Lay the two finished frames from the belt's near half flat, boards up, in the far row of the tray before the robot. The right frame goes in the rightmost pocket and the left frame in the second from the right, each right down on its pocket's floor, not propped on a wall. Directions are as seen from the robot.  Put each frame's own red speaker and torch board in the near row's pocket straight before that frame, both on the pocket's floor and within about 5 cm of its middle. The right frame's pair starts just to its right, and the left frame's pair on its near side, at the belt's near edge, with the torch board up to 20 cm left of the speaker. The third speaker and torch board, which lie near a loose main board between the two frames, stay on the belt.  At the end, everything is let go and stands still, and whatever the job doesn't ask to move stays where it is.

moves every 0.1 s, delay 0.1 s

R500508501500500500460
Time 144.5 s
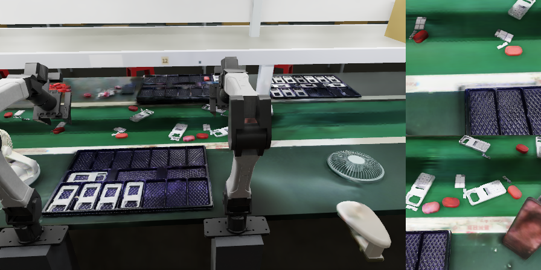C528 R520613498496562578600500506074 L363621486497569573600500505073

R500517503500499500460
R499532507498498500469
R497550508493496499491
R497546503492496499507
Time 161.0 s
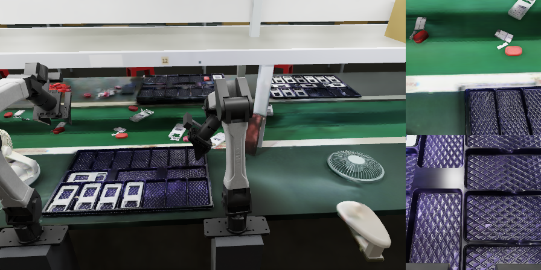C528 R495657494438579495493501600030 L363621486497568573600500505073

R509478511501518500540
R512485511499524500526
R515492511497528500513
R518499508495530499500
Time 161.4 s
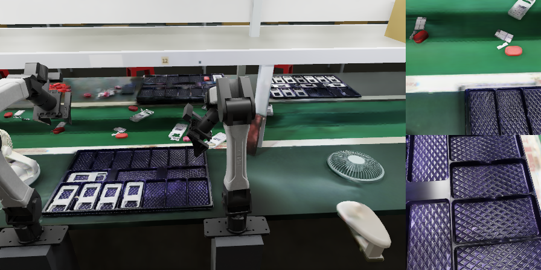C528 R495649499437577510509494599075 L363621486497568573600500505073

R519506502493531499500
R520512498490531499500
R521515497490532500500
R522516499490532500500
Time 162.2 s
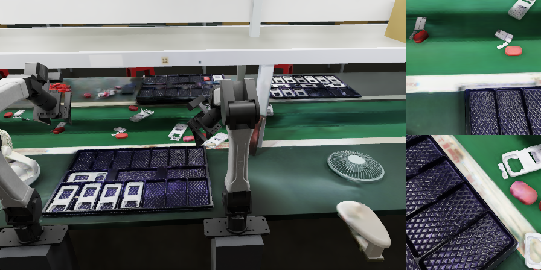C528 R500647506449575542559495580073 L363621486497568573600500505073

R520516499492532500500
R520516499492532500500
R520516499492532500500
R520516500493533500500
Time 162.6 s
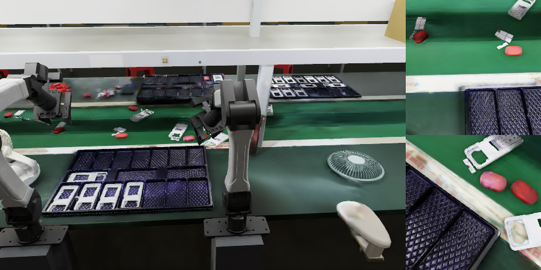C528 R504647509461575554579498561073 L363621486497568573600500505073

R520515501494533500500
R520516501494533500500
R519517500494532500500
R518517502495531500500
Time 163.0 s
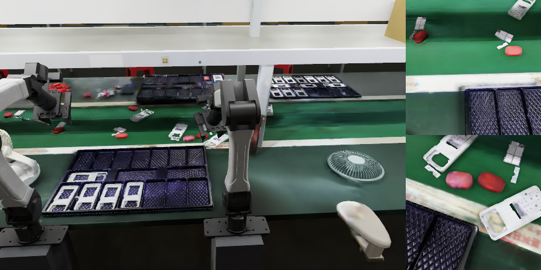C528 R508646512477575562594500535073 L363621486497568573600500505073

R517517503495531500500
R516517505495531500500
R516517507496532500500
R515515510497532500500
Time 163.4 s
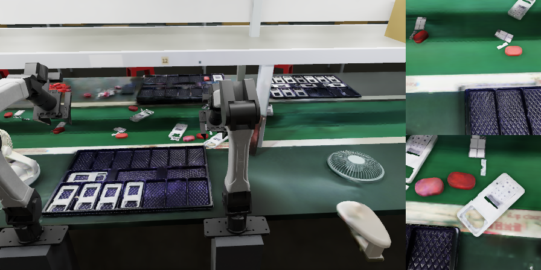C528 R511647514494576565600501508073 L363621486497568573600500505073

R516513510497532500500
R516513510497531500500
R516515510497531500500
R515516509497530500500
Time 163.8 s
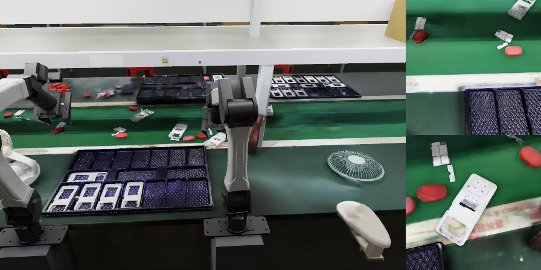C528 R514647517512577563598502479073 L363621486497568573600500505073

R513517508498528499500
R511516507498523499500
R509517506498519499500
R508518505498516499500
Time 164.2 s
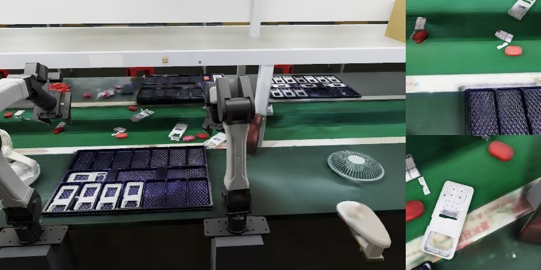C528 R516648520525577558591502458073 L363621486497568573600500505073

R508520504498515499500
R507521502498514499500
R505519501497510499500
R504516500497507499500
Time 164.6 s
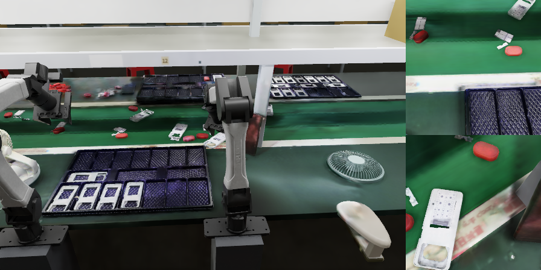C528 R518650522532577555585503448073 L363621486497568573600500505073

R503514500497504499500
R502514499497503498500
R502514498497502498500
R502515498497502498500
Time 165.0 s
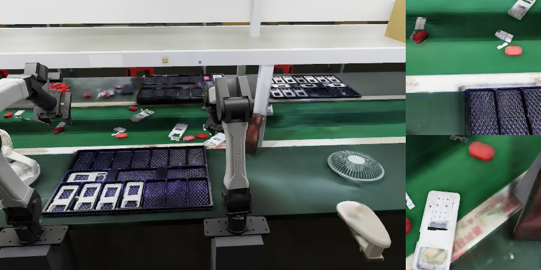C528 R518651522533577555584503446073 L363621486497568573600500505073

R502513498497502499500
R501509498
R500505499
hold
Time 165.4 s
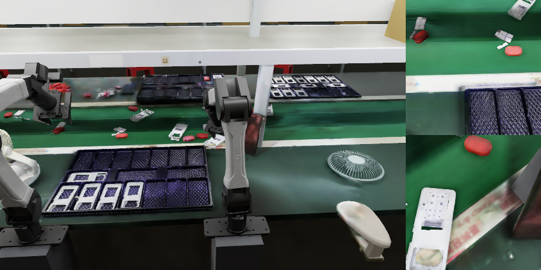C528 R518654522535578553583501444073 L363621486497568573600500505073

hold
hold
R499501507
R498501515501501500500
R497500525502502500500
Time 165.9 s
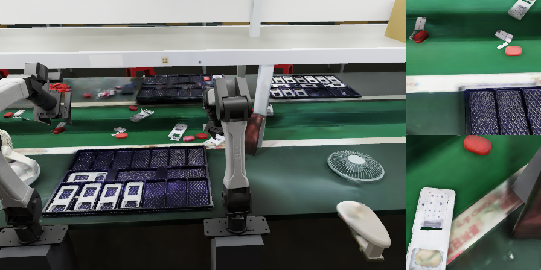C528 R518655523535578552583500444073 L363621486497568573600500505073

R496497530504503501500
R496496533504503501500
R496497533504503501500
R496500533503504501500
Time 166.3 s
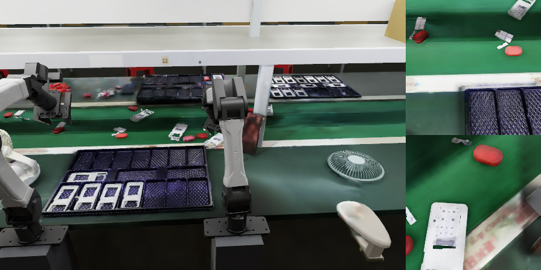C528 R516655534536576553581502442073 L363621486497568573600500505073

R497502533503504501500
R497505532502504501500
R497506529502503500500
R498505520
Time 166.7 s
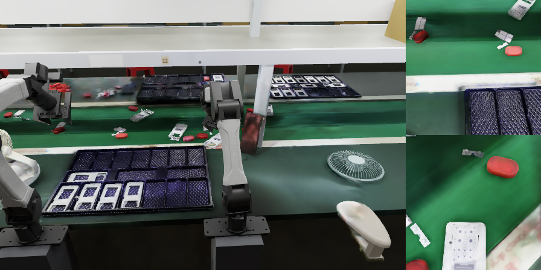C528 R515658544538576553579504439073 L363621486497568573600500505073

R499508511500502500500
R500510507499501500500
R500511506498501500500
R500511504
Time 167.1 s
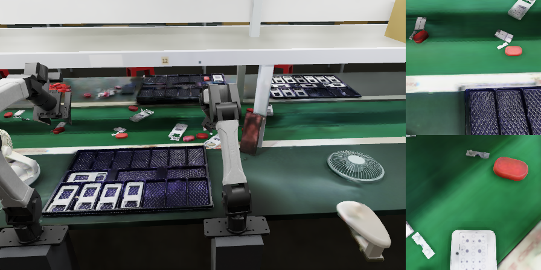C528 R515662547539577552578502438073 L363621486497568573600500505073

R500506503
R500504503500500500500
R500504503500500500500
R501507502499500500500
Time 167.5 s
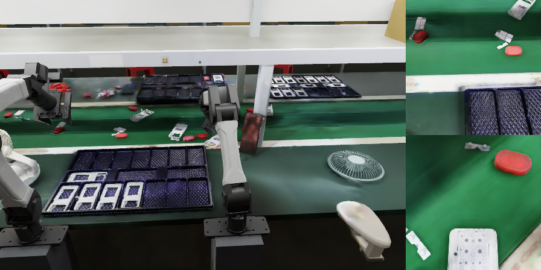C528 R515664547539577550578501438073 L363621486497568573600500505073

R501508502
R501506503499500500500
R500503503
R500500504
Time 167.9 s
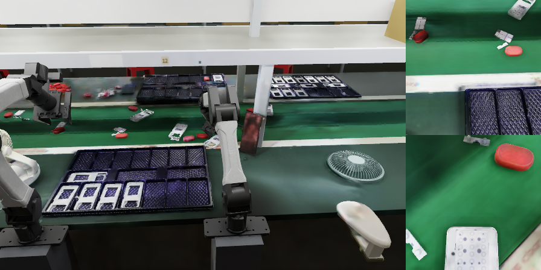C528 R515667546539578549578500438073 L363621486497568573600500505073

R500499503
R501499503
R501499502
hold
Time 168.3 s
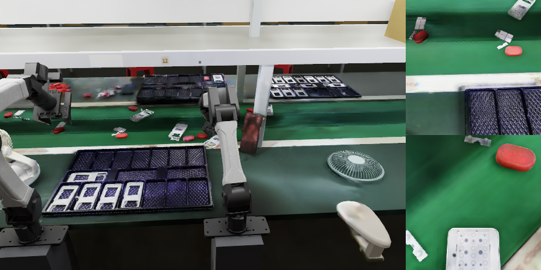C528 R515667547539578549578500438073 L363621486497568573600500505073

hold
hold
hold
hold
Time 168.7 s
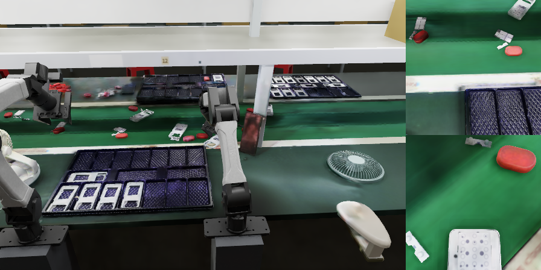C528 R515666547539578549578500438073 L363621486497568573600500505073

R501501500500500500460
R501500500500500500460
R500500500500500500460
R501500500500500500460
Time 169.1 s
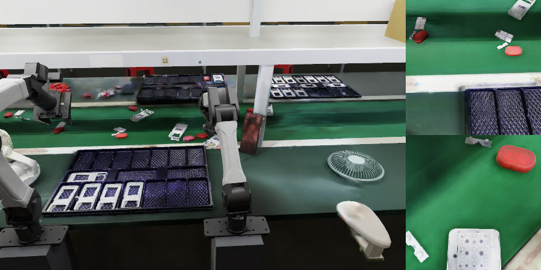C528 R515666547539578549578500438056 L363621486497568573600500505073

R500500500500500500460
R500500500500500500460
R500492501502500500490
R500484502503500500490
R500470503506500501490
R499456504509500501490
R490448493510493502490
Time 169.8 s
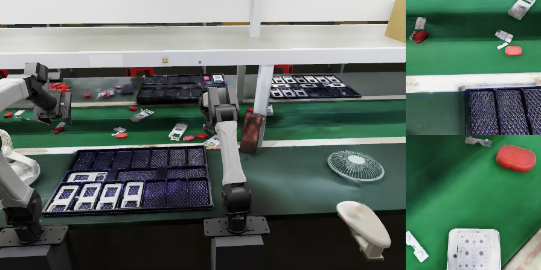C528 R515666547539578549578500438056 L363621486497568573600500505073

R482441483510485502490
R474451470506479502490
R468469462501475501490
R473488468498480500490
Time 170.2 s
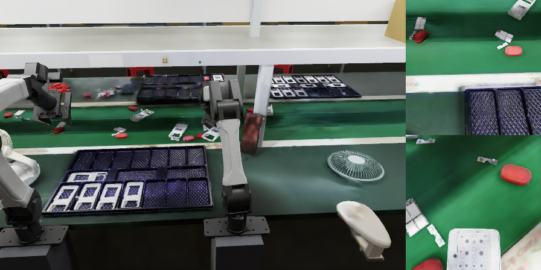C528 R509652540528574561587506452056 L363621486497568573600500505073

R474497466496479499490
R474496464497478499490
R479491469498481500490
R476485470500480500490
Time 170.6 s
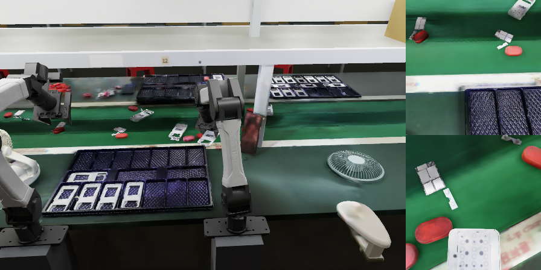C528 R504654531519578560594503466056 L363621486497568573600500505073

R474485467500478500490
R478489469499482499490
R476492468499480499490
R477495468499480499490
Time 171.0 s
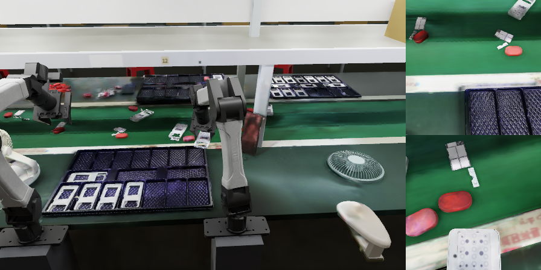C528 R498653524509578562599501483056 L363621486497568573600500505073

R480496468499482499490
R482499474500484500490
R485501479501487501490
R488504480501489500490
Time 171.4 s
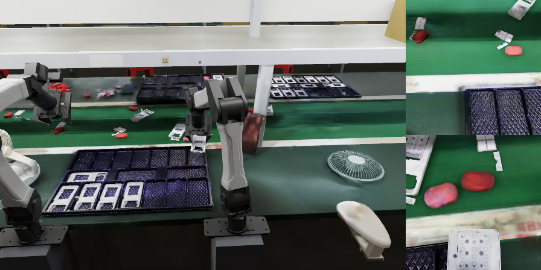C528 R493654517501579561600500498056 L363621486497568573600500505073

R490504482500491500490
R492501484501492500490
R494499488502494501490
R495499490502495501490
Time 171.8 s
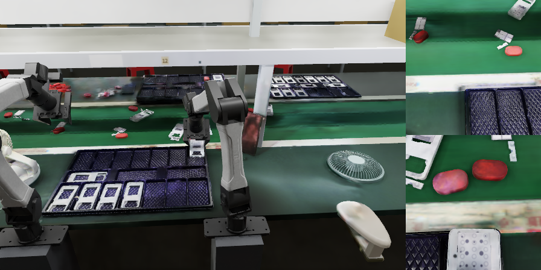C528 R492658514498580560600499504056 L363621486497568573600500505073

R495500490501496501490
R495501490501496501490
R496502490501496501490
R497501490501497501490
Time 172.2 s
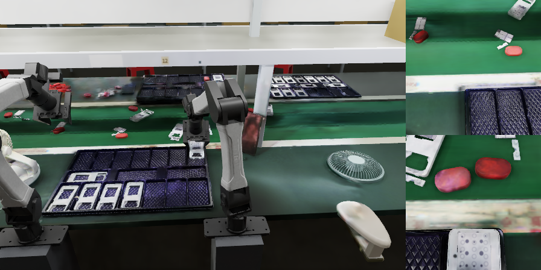C528 R491659514498580561600499506056 L363621486497568573600500505073

R497500491
R497497492
R497497492
R497497492
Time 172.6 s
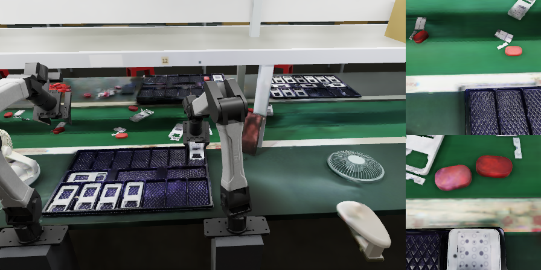C528 R491660514497580561600499506056 L363621486497568573600500505073

R497497492
R497496493
R497494497
R498495499
